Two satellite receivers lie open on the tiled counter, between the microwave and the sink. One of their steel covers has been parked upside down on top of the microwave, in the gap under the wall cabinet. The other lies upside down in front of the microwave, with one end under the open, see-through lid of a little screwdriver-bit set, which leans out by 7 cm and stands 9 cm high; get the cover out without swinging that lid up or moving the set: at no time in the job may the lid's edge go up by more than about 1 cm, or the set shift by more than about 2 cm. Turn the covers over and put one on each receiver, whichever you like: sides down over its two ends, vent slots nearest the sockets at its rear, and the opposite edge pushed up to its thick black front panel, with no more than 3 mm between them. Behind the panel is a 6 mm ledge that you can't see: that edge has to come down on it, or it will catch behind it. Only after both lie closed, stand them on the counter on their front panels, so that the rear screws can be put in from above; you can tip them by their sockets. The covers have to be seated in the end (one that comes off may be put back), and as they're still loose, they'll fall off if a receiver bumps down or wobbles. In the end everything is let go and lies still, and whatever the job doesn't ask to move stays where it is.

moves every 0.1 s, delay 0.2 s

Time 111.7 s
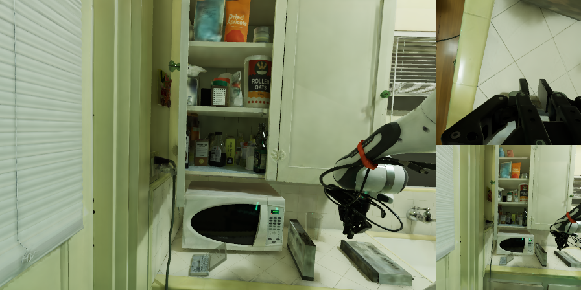C504 R630597443487596524487474596018e611485325

R578531512509501519500
R581531515506499514500
R585534518503496509500
R588539518500494505500
R589547516497492504500
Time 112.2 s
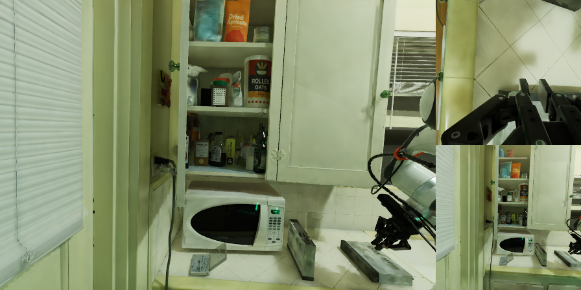C504 R655604443458582539503459591018e616489342

R589554512495492504500
R582559508494494505500
R575561504493496507500
R561557501493498508500
R550551499494500508500
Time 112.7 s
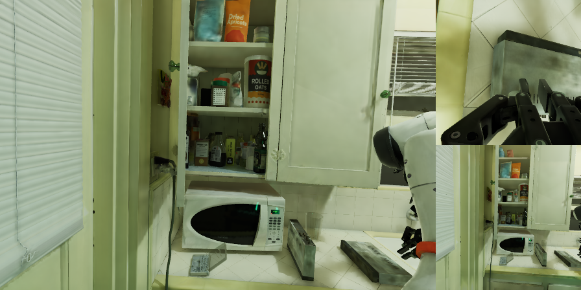C504 R680615446451580535501460592018e620503371

R536539499495501506500
R526528499496501505500
R517516500498501503500
R512509501499502502500
R509505501499503502500
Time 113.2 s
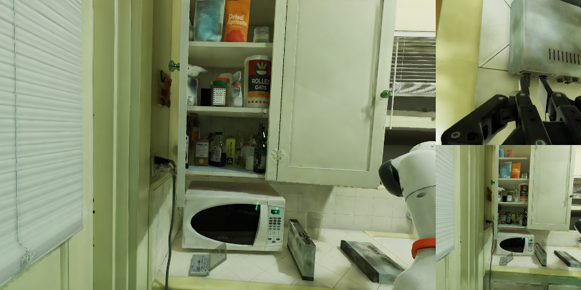C504 R694630445445578529502466594018e634520383

R507504499499503502500
R507504498499503502500
R507505497499503502500
R507505497499502502500
R505504498
